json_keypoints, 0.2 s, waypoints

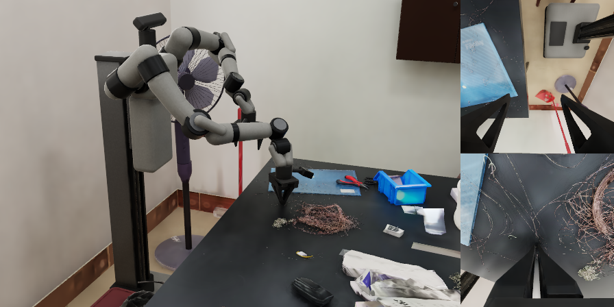R 497 -43 13, 0 0 -100, 69 -72 0, 5. L 300 172 123, -2 -1 -100, -100 2 2, 89. Camera 898 -1726 815, -31 89 -34, 94 33 0
{"right": {"points": [496.9, -42.6, 133.0, 488.1, -34.0, 13.0, 505.4, -51.9, 13.0]}, "left": {"points": [302.0, 172.5, 242.6, 245.1, 172.9, 123.7, 353.9, 170.5, 121.5]}}

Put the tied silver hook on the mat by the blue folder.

{"right": {"points": [499.2, -43.4, 142.7, 491.4, -34.7, 22.8, 507.1, -51.1, 22.7]}, "left": {"points": [302.0, 172.5, 242.6, 245.2, 172.9, 123.7, 353.9, 170.5, 121.5]}}
